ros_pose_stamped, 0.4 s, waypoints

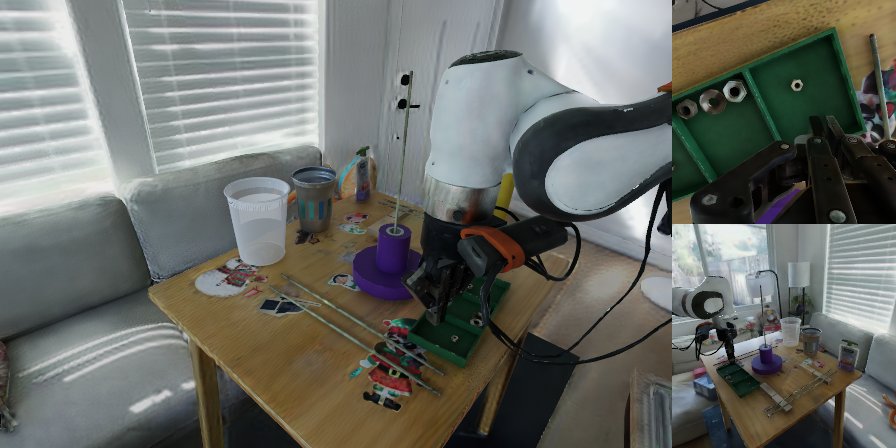R 455 80 40, 0 0 -100, 52 86 0, 7. Camera 380 534 424, 41 -77 -48, -88 -48 2
pose: {position: {x: 0.4550, y: 0.0798, z: 0.0397}, orientation: {x: 0.267, y: 0.964, z: 0.002, w: 0.001}}
gripper: {position: 0.0072}

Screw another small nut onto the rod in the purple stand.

pose: {position: {x: 0.4640, y: 0.0657, z: 0.1421}, orientation: {x: 0.024, y: 1.000, z: -0.002, w: -0.002}}
gripper: {position: 0.0000}
